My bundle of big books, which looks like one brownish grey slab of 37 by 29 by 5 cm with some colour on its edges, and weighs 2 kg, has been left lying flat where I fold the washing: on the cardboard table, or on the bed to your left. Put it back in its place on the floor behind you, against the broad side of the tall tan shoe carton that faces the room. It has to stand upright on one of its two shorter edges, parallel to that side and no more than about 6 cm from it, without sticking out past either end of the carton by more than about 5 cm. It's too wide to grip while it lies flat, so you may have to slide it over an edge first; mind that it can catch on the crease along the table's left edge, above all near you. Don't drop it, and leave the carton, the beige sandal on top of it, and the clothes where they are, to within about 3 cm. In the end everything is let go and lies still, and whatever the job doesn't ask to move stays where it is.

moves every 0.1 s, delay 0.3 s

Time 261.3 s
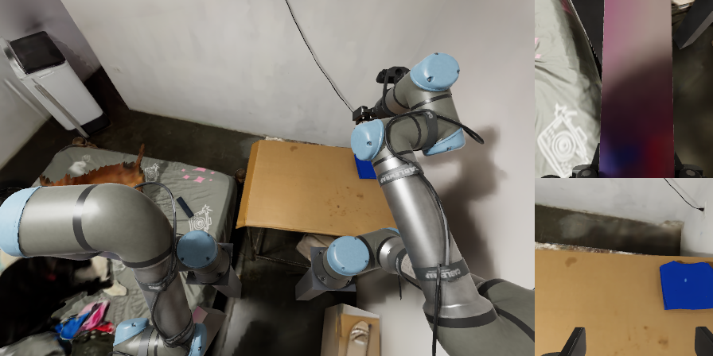C559 R586640387504588547600499494087 L430753228515595527588499452048

L516503498500499500490
L515503498
L516503497
L516504498499499500490
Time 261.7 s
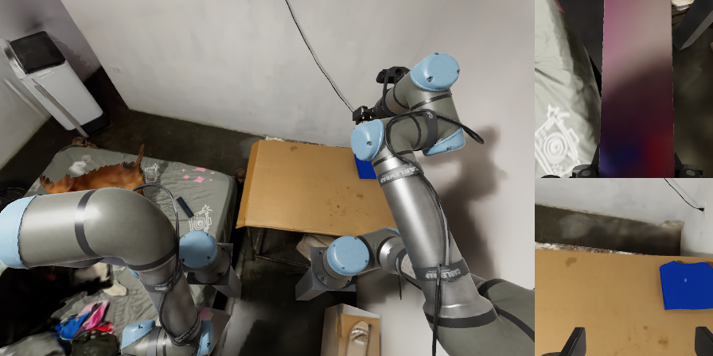C559 R586640387504588547600499494087 L436754227515595528589500454048

L517504498
L516504499
L516504498500499499490
L516505499
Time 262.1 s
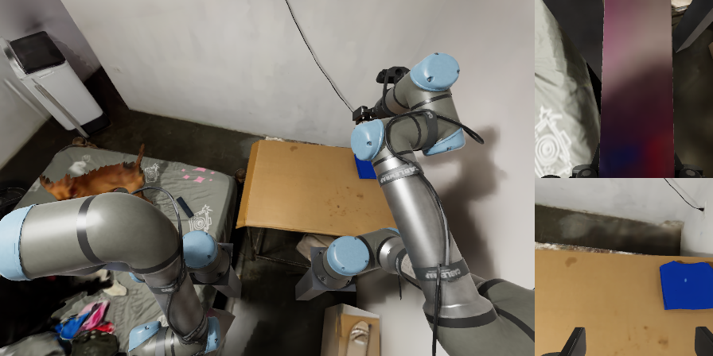C559 R586640387504588547600499494087 L442755227514595527589500455048

L516505498
L516504498500499500490
L516505499
L516505499
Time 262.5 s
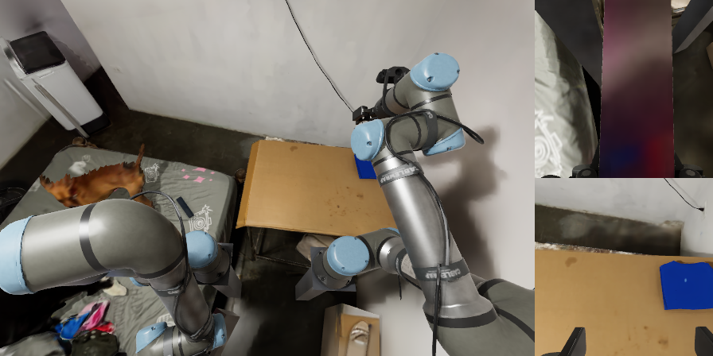C559 R586640387504588547600499494087 L447757226514595527590499456048

L516506499
L516506500500499500490
L516506500
L516506500
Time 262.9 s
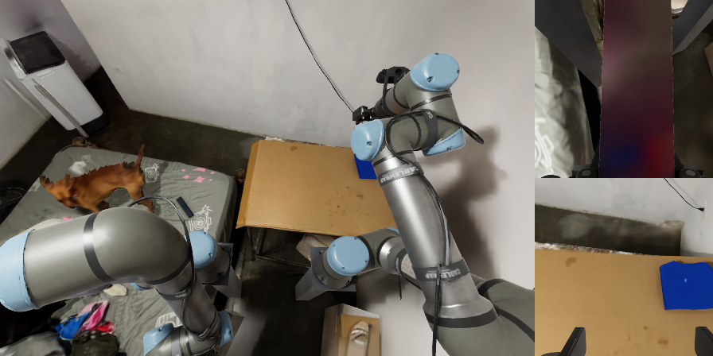C559 R586640387504588547600499494087 L453759226514595527590499457048

L516506499500499499490
L515506500
L515506500
L515506499500499500490
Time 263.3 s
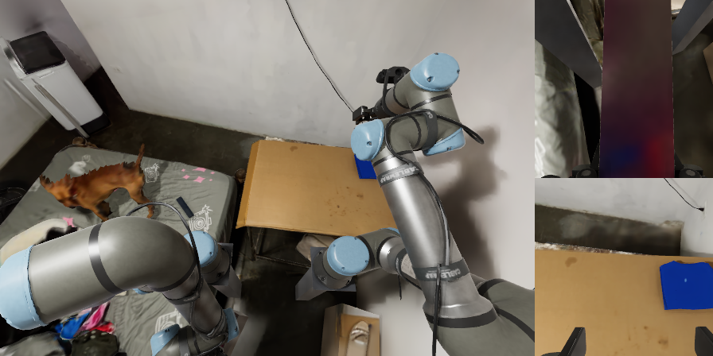C559 R586640387504588547600499494087 L458761226513595528591499458048

L516506500
L516506500
L516506499
L516507499500499500490
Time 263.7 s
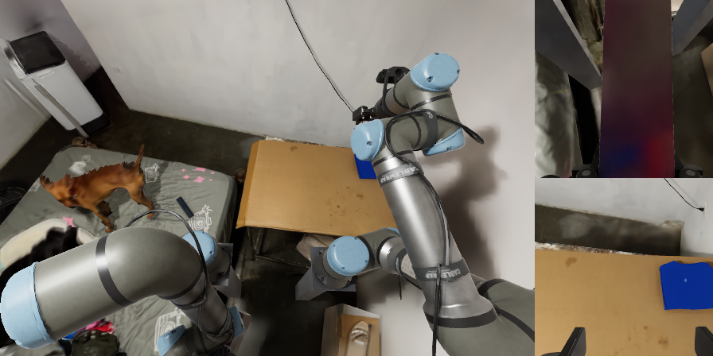C559 R586640387504588547600499494087 L463764226513595528591499459048

L516507499
L516506499
L515506499500499499490
L516506499
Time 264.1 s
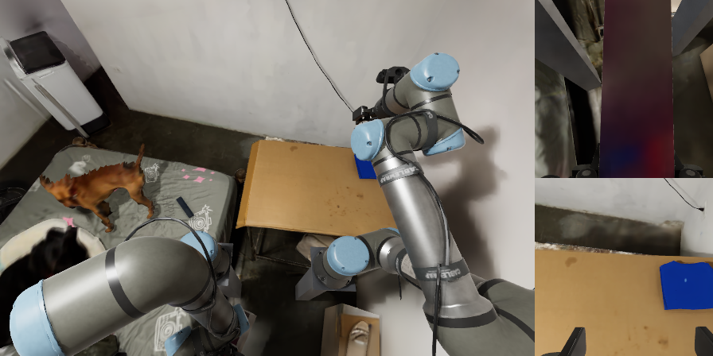C559 R586640387504588547600499494087 L469766226513595528592500460048

L516506499
L516506500
L516506499499499500490
L517506499
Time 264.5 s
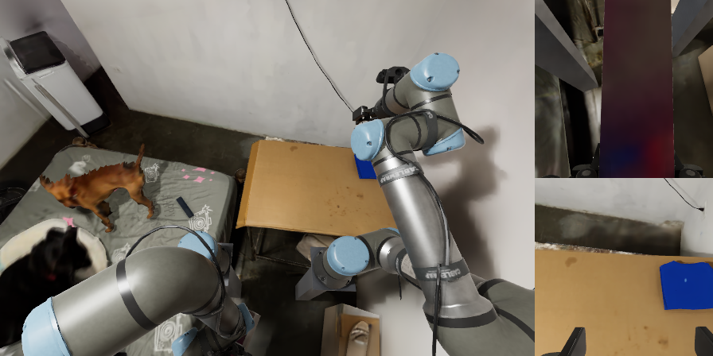C559 R586640387504588547600499494087 L474768227513595529592499461048

L517506499
L515506499
L516506499500499499490
L516506499
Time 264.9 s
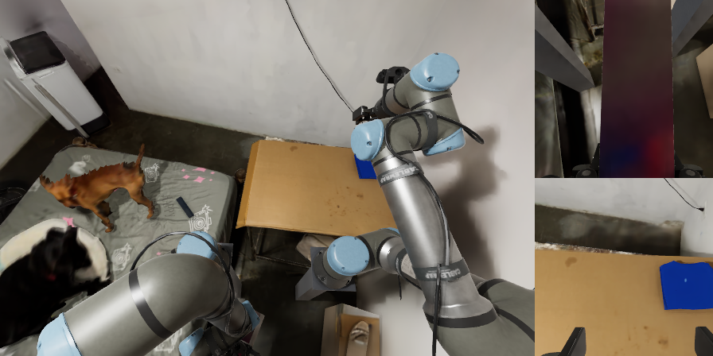C559 R586640387504588547600499494087 L480771227512595528592499462048

L517507500
L516507500
L516506499500499500490
L516506499
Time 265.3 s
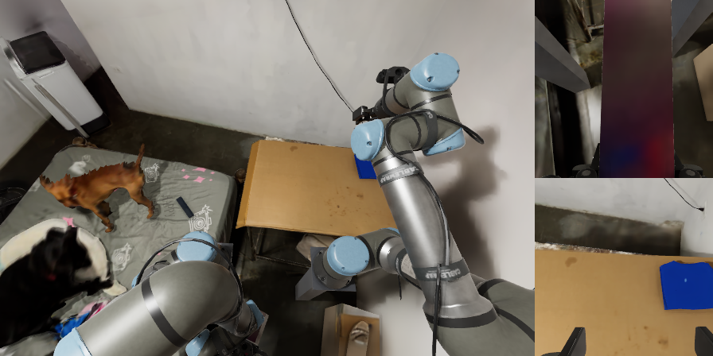C559 R586640387504588547600499494087 L485773227512595528593499463048

L517506499
L515507500500499499490
L516506499
L515506500
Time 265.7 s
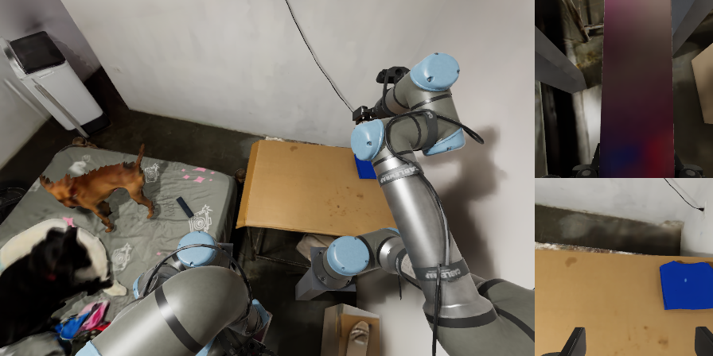C559 R586640387504588547600499494087 L490776227512595528593499464048

L517506500
L517506500500499500490
L517506499
L516506499
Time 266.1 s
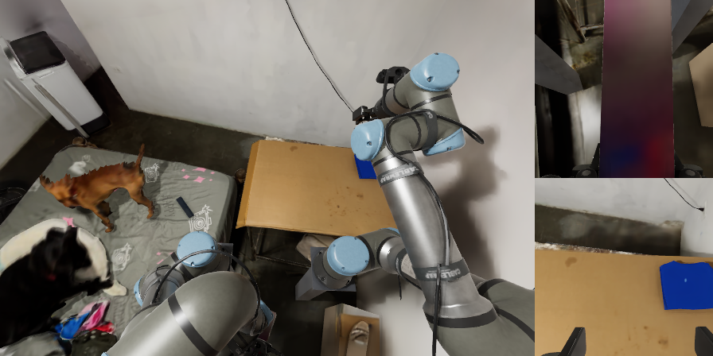C559 R586640387504588547600499494087 L495778227512595528593499465048

L515507500500499500490
L515506500
L516506500
L516506499
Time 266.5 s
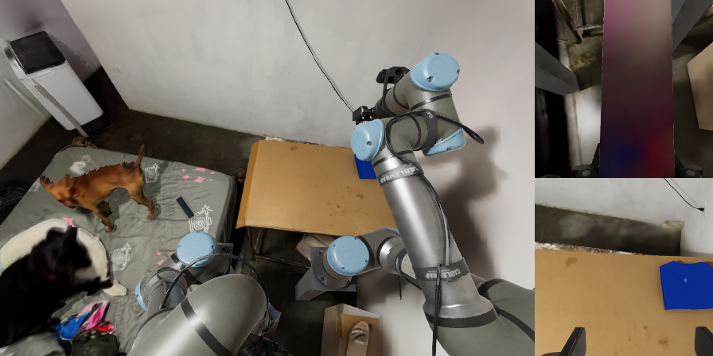C559 R586640387504588547600499494087 L501780227511595529594499466048

L517506499500499499490
L517506500
L517506500
L517507500
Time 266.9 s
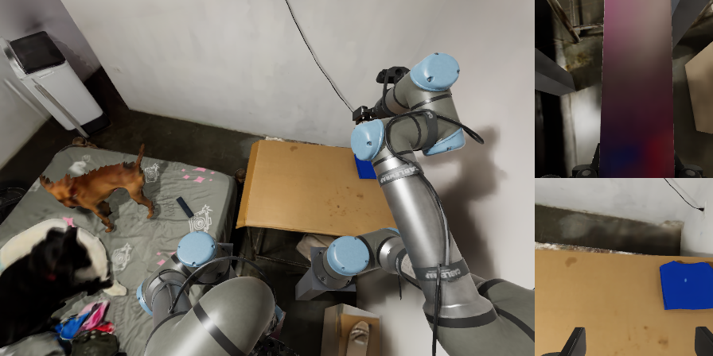C559 R586640387504588547600499494087 L506783227511595529594499466048

L516506499500499500490
L515506500
L515506500
L515507500500499499490
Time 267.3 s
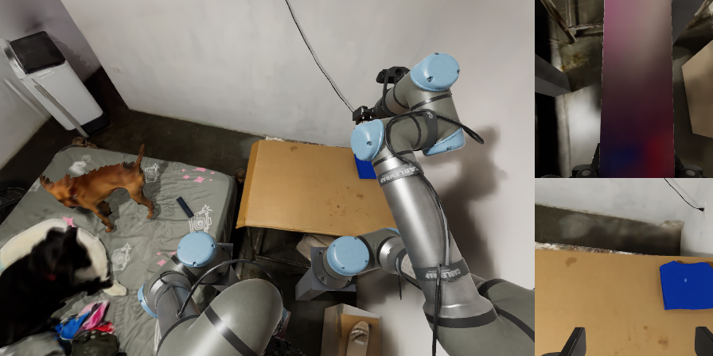C559 R586640387504588547600499494087 L512785227511595529595499467048

L517506499
L517506500
L517506500500499500490
L517506500
